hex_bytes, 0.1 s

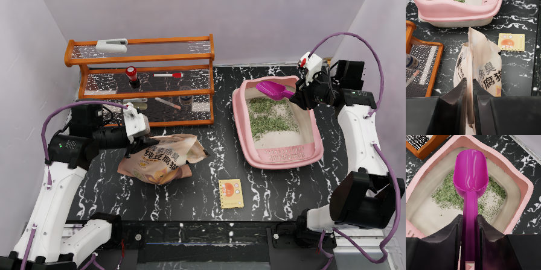R 288 691 556, -54 53 66, 72 -11 68, 20. L -138 653 373, 88 37 29, 24 18 -95, 7. Camera 934, -1 86 51, 100 1 0

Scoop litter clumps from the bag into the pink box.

8227827E08467D87E9FFF800800800800800800FFF
